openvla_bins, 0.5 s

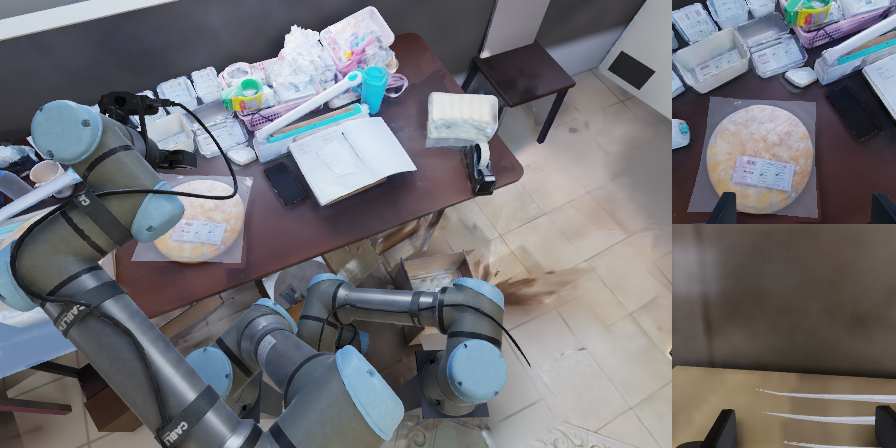R -26 459 1723, 2 22 98, -85 52 -10, 87. L -337 -119 778, -3 -4 100, 100 -2 3, 87. Camera 1074, 0 -47 -88

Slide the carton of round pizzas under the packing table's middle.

124 121 130 129 130 126 255 128 128 128 128 128 128 254
